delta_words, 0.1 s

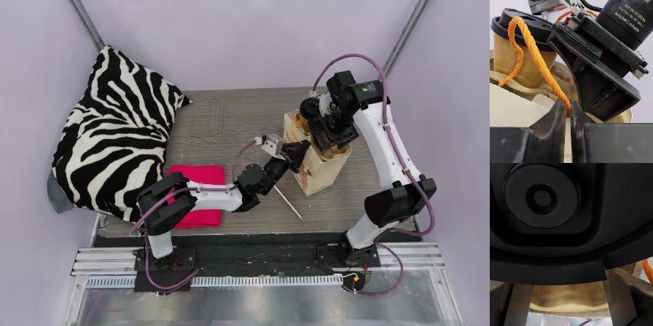R 238 698 451, -12 97 22, 92 2 39, 63. L 157 664 444, 64 -34 68, 60 -34 -73, 4. Camera 952, -3 87 50, 100 3 0

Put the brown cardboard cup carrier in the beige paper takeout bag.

R right 1 down 37 away 8 tipright 1 open 24 L right 0 close 4
